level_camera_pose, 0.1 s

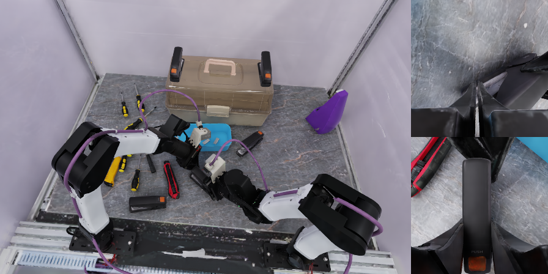R 18 805 342, -66 45 60, 68 0 74, 29. L -18 817 405, 71 71 0, 43 -43 -79, 0. Camera 854, 1 83 55, 100 -1 0
R504701335434545560568500574029 L496704351571571500543457421000

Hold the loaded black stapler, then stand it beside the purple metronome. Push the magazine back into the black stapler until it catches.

R504701335434546560568501574000 L494703349572570499542456421000
